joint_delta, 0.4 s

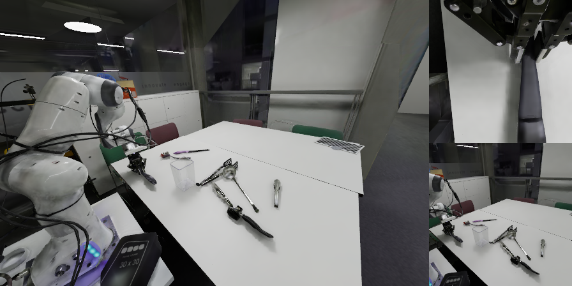R joints 29 37 26 -115 -36 120 -9, 327 362 23, 0 -46 -89, 100 0 0, 17. Camera 107 -589 586, 65 64 -41, 68 -73 -6

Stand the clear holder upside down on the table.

R505506496506500500500526
